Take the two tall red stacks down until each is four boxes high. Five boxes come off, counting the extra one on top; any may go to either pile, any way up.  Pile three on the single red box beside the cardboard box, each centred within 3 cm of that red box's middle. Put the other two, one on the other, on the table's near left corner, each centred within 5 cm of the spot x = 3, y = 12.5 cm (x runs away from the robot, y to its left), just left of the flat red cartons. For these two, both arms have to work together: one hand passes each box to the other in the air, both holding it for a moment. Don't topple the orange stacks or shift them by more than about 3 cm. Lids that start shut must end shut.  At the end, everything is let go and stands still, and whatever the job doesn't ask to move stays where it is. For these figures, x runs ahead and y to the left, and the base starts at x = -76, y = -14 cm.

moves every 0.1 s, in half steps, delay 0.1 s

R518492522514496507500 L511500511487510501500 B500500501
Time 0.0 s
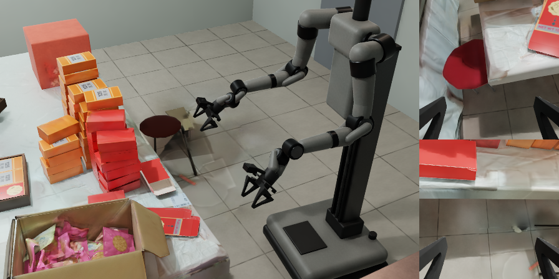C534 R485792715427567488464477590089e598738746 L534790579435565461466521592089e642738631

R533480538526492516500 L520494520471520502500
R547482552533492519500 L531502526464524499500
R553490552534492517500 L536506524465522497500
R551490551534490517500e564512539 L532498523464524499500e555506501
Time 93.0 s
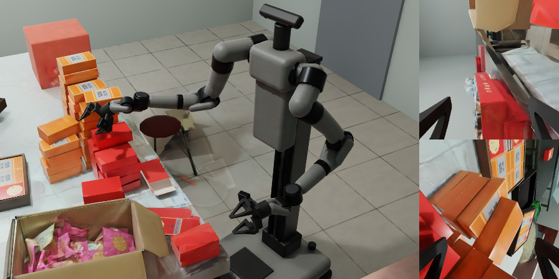C534 R372768674420560491441420492089e500746695 L519788548412517456515598508078e622752622

R563502525493490523500
R569516530495490527500
R569518530495490527500
R567510526492488530500
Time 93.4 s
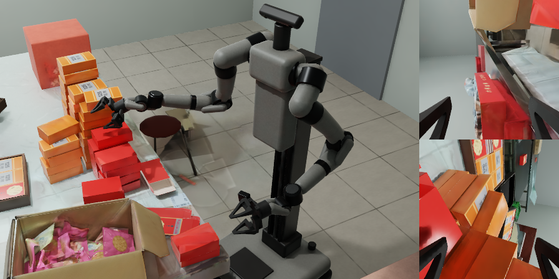C534 R383765679412544484457410493089e514752701 L519788548412517456515598508078e622752622

R566504528492488530500
R566506528494488529500e568506537
R567510529493490526500e562502538
R566512530496490523500
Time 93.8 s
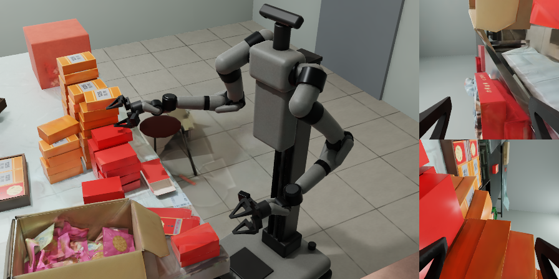C534 R395764684406522475478402495089e528754707 L519788548412517456515598508078e622752622

R562510532496490520500
R560516531495490515494
R560518531495490512494
R559522532497490510492
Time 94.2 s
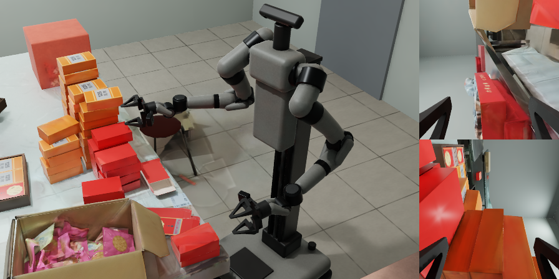C534 R408765690406508467493400498085e538754713 L519788548412517456515598508078e622752622

R559526532497492510500
R539548528498494506500e519506490
R520564520e498512477
R502564513
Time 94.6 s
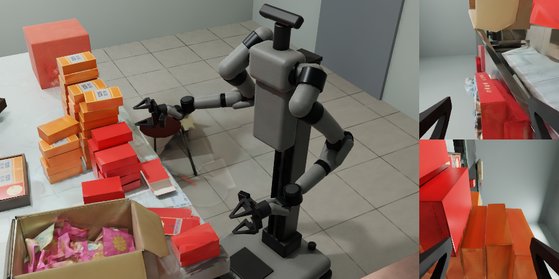C534 R417772696408502462498400499079e544753715 L519788548412517456515598508078e622752622

R497550500
R497544492
R498524493e485510477
R500522494e488512474
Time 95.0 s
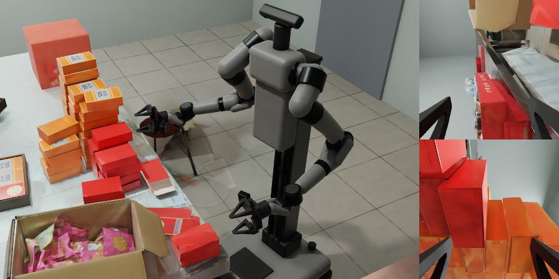C534 R417781698407502462498400500079e541754712 L519788548412517456515598508078e622752622

R498524499
R497524500
R500522497
R499520492
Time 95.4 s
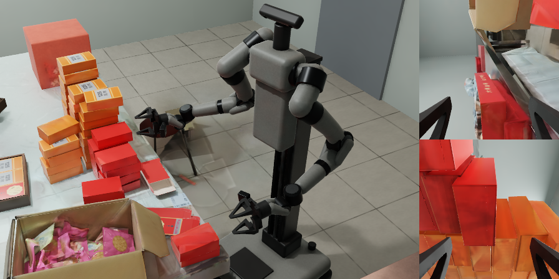C534 R417785699407501463499400500079e539755709 L519788548412517456515598508078e622752622

R499520492e487508478
R498520493e485514459
R498516496
R498508496
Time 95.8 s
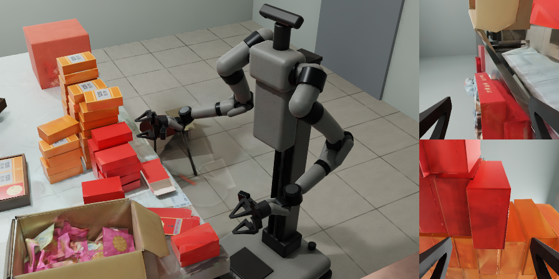C534 R417788699408502462498400499079e536756705 L519788548412517456515598508078e622752622

R500504494
hold
R501504498
R501506498
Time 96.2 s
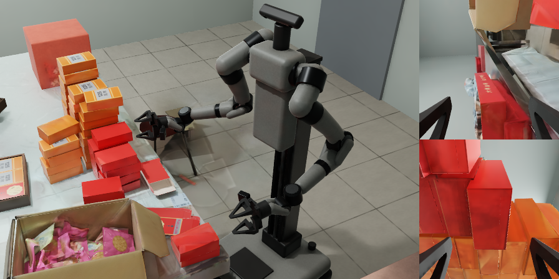C534 R416788698408502462498400500079e535757703 L519788548412517456515598508078e622752622

R501506498
hold
hold
hold
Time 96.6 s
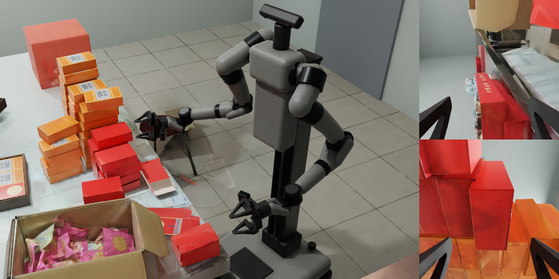C534 R417789698408502462498400500079e535757702 L519788548412517456515598508078e622752622

hold
R485502493500498500495
R470502485500498500495
R459496478500496500493
R455494472
R458498475500496500493
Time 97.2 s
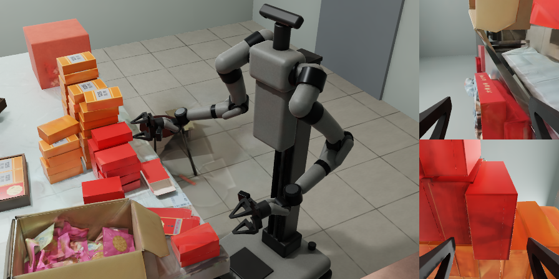C534 R410788696408502461498400500070e529756701 L519788548412517456515598508078e622752622

R460502476
R475502484502498501460
R491500489502498501460
R498502496502498501460
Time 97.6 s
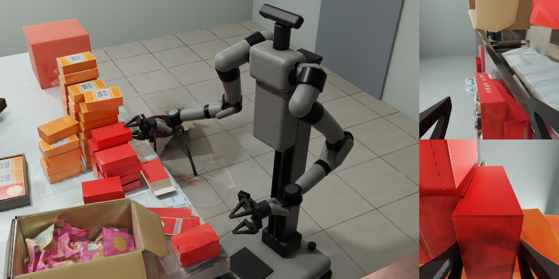C534 R405788693408502460498400500046e524755701 L519788548412517456515598508078e622752622

R500502497502498501460
R500502497500500500460
R500504497500500500460
R505480488
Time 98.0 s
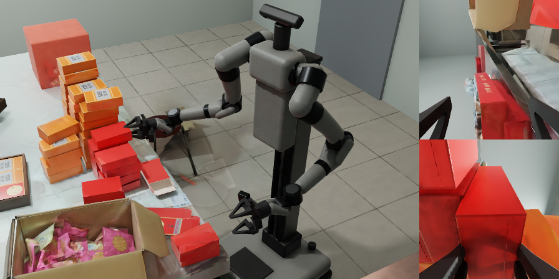C534 R405788693409502460498400500042e524755701 L519788548412517456515598508078e622752622

R511454481
R516454466499502502490
R514468459498506499490
R513486445500508494490
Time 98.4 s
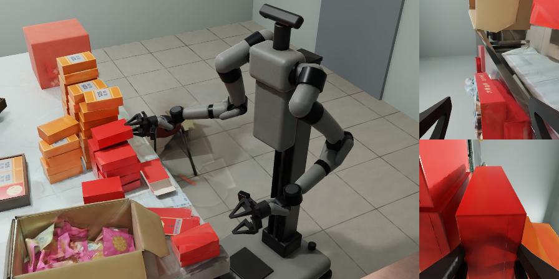C534 R407782688408503460497400498042e530757698 L518788548412517457515598508078e622752621

R512494437501506496490
R511496435500506497490
R510494440501508496490
R509492437501508496490
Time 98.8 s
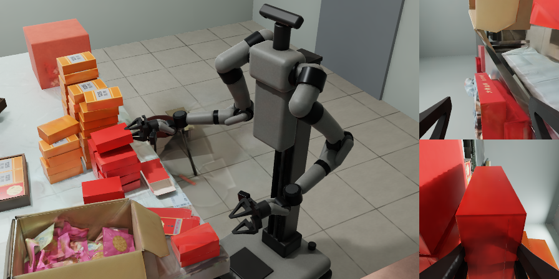C534 R409780676407507464494400497042e536759690 L518788548412517457515598508078e622752621

R509492437501508496490
R507496464e515504497 Le500502500
R506496466500504497490e513502498
R503496481e506502508 Le500502500
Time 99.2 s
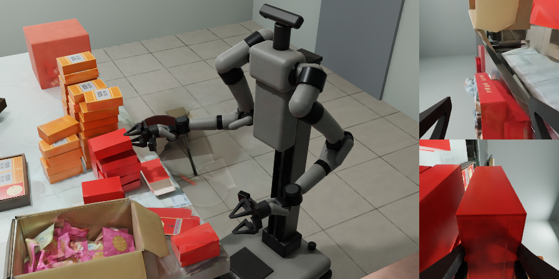C534 R410779664406510468491400497042e540759684 L519788548412517456515598508078e622752622

R502498489e503502515 Le500502500
R504496474500504500490
R503492479e505502504 Le500502500
R506492453498502499490
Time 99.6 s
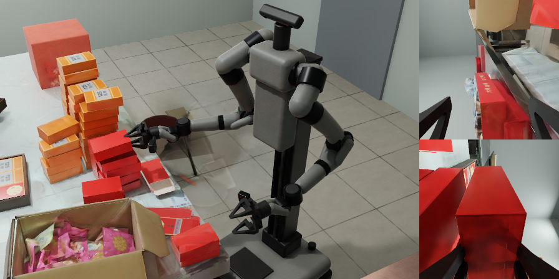C534 R412780661405512471489401496042e541759686 L519788548412517457515598508078e622752622

R503494479e502502504 Le500502500
R502494489e498502517 Le500502500
R504496477501504498490
R501494477e500502503 Le500502500
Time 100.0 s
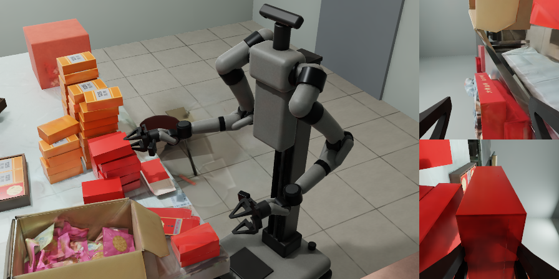C534 R412779656405512473488401496042e542759686 L518788548412517457515598508078e622752621

R506494453500502497490
R501492477e497502503 Le500502500
R503488460501502498490
R500490476e494502500 Le500502500
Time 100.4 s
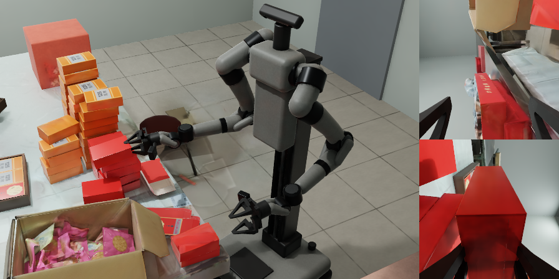C534 R414779649404515475486401495042e542759685 L518788548412517457515598508078e622752621

R501486459500504500490
R503484450500508500490
R504488456e493502486 Le500502500
R501492459500504497490
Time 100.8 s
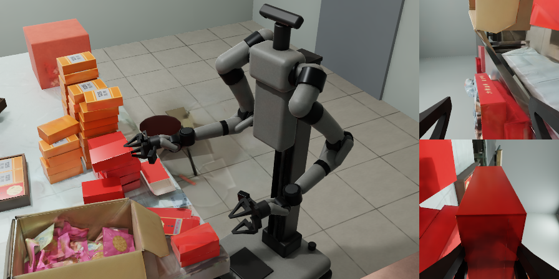C534 R415778641404517477484401495042e542759683 L518788548411517457515598508078e622752621

R497498485e489502501 Le500502500
R502494454500502497490
R498492472e485502495 Le500502500
R489504464501502498490
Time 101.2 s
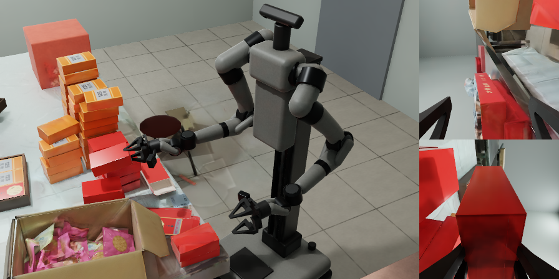C534 R415778635404519480482402495042e539759681 L518788548412517457515598508078e622752621

R480516459501504498490
R473526458500502497490
R471520470
R470512485499502502490
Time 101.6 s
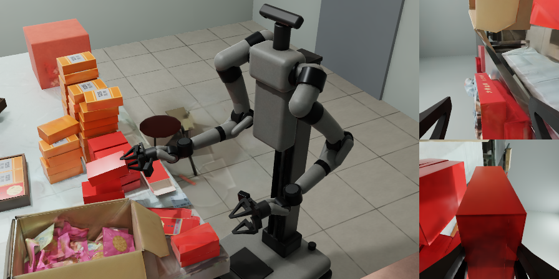C534 R412784627404523481478403493042e534758676 L518788548412517457515598508078e622752621

R479504497
R483504498
R482506500
R479506500497500500490
